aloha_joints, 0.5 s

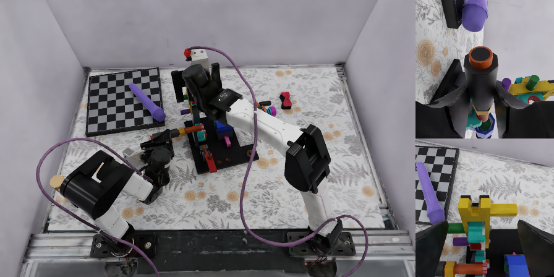R joints 47 120 109 -16 30 15, 456 78 241, 89 23 -38, 25 -97 -1, 91. L joints -33 94 16 58 -42 -104, 354 184 96, 95 19 -25, 24 6 97, 30. Camera -181 24 963, 51 2 -86, 0 -100 -2
[-0.570, 1.646, 0.285, 1.014, -0.737, -1.817, 0.32, 0.824, 2.087, 1.909, -0.284, 0.523, 0.261, 0.99]

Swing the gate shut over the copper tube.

[-0.570, 1.647, 0.291, 1.006, -0.736, -1.817, 0.18, 0.790, 2.158, 1.998, -0.288, 0.497, 0.241, 0.99]
